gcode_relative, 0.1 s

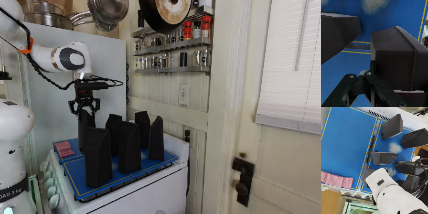R 298 174 241, 3 -1 -100, -100 -6 -3, 59. Camera 72 -646 444, 63 75 -17, 77 -64 3

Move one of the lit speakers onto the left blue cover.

G91 G1 X8.8 Y24.5 Z0.0 A-0.2 B0.0 C-0.3 S18.5
